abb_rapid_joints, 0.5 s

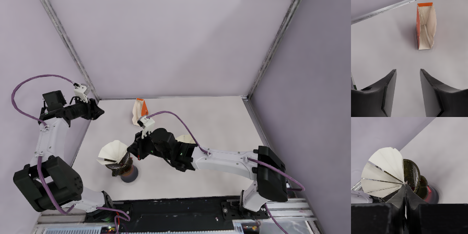R joints 67 96 72 11 1 30, 188 187 257, 39 90 -20, 76 -44 -48, 0. L joints 24 86 78 -29 43 27, 405 380 258, 82 -38 -43, -41 -91 1, 39. Camera -118 1 808, 65 0 -76, -2 -100 -1
T_ROB_R: MoveAbsJ [66.8,96.0,72.4,11.2,0.9,30.1], vmax, fine, tool0;
T_ROB_R: g_MoveTo 0.0;
T_ROB_L: MoveAbsJ [24.1,86.0,78.2,-29.4,42.7,26.8], vmax, fine, tool0;
T_ROB_L: g_MoveTo 38.9;

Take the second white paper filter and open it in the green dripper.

T_ROB_R: MoveAbsJ [66.9,96.4,70.8,11.2,1.0,29.8], vmax, fine, tool0;
T_ROB_L: g_MoveTo 40.0;
